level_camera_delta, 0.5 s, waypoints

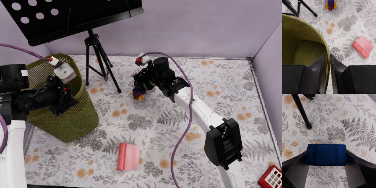R -9 755 489, -67 52 54, 64 2 77, 63. L -226 561 290, 57 62 54, 69 -1 -72, 5. Camera 873, -1 87 48, 100 1 0

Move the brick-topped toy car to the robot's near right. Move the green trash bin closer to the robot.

R498491502502500502459 L497495504504500502495
